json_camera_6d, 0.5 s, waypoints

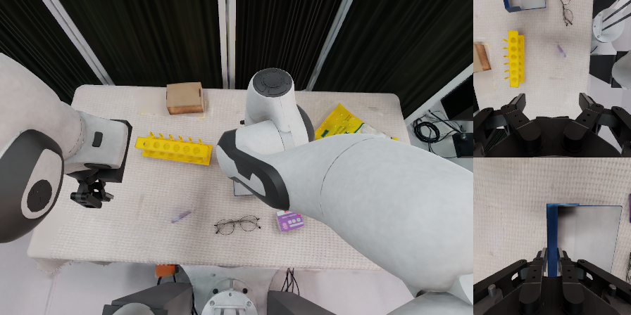R 61 -32 792, 0 31 95, 7 95 -31, 16. L -245 32 541, -1 32 95, -6 95 -32, 85. Camera 834, 2 -35 -94
{"right": {"position": [0.061, -0.032, 0.792], "rotation": [0.998, -0.064, 0.026, 0.069, 0.950, -0.305], "gripper": 0.016}, "left": {"position": [-0.245, 0.032, 0.541], "rotation": [0.998, 0.059, -0.006, -0.057, 0.946, -0.318], "gripper": 0.085}}

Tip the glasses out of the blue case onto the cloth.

{"right": {"position": [0.058, -0.020, 0.832], "rotation": [0.996, -0.071, 0.052, 0.084, 0.934, -0.346], "gripper": 0.000}, "left": {"position": [-0.245, 0.032, 0.541], "rotation": [0.998, 0.059, -0.006, -0.057, 0.946, -0.318], "gripper": 0.085}}
